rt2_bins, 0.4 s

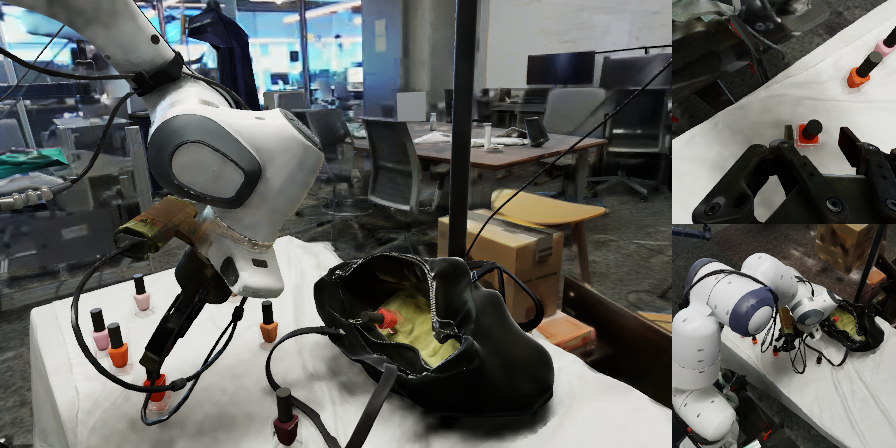R 405 97 87, -49 34 -80, 59 81 -2, 50. Camera 319 -477 421, 51 80 -31, 84 -55 -4

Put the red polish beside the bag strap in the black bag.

0 124 131 122 129 127 127 142
